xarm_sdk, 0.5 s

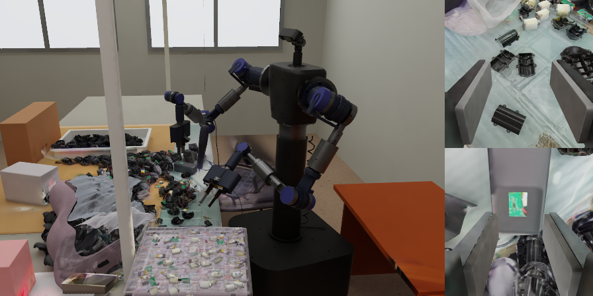R 451 -344 114, 1 0 -100, 74 67 1, 29. L 496 252 104, 72 40 -57, 49 -87 0, 40. Camera 940 1675 892, -32 -88 -34, -94 34 0
right.set_servo_cartesian([450.9, -344.0, 113.5, 179.6, 0.0, 132.4])
right.set_gripper_position(274)
left.set_servo_cartesian([495.5, 251.6, 103.7, 179.6, -55.2, 29.9])
left.set_gripper_position(381)

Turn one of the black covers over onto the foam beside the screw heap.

right.set_servo_cartesian([450.1, -344.3, 111.2, 179.7, -0.4, 132.4])
right.set_gripper_position(275)
left.set_servo_cartesian([468.3, 388.6, 88.1, 179.6, -59.1, 48.3])
left.set_gripper_position(385)
